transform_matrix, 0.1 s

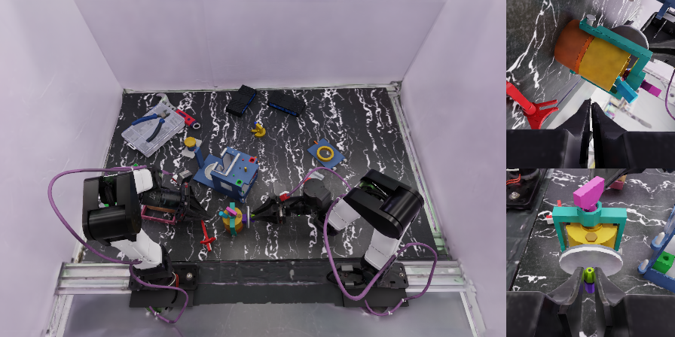R 166 33 86, -5 99 -10, 100 5 0, 10. L 170 182 75, 1 -89 -47, 27 -45 85, 0. Camera -178 29 962, 50 1 -87, -1 -100 -1
right matrix: -0.006 0.999 -0.050 0.166 0.104 0.050 0.993 0.033 0.995 0.000 -0.105 0.086; gripper: 0.010
left matrix: 0.963 0.269 0.008 0.170 0.132 -0.446 -0.885 0.182 -0.234 0.854 -0.465 0.075; gripper: 0.000

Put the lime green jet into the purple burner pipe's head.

right matrix: -0.004 0.999 -0.044 0.167 0.103 0.044 0.994 0.033 0.995 -0.001 -0.103 0.083; gripper: 0.000
left matrix: 0.963 0.269 0.008 0.170 0.132 -0.446 -0.885 0.182 -0.235 0.854 -0.465 0.075
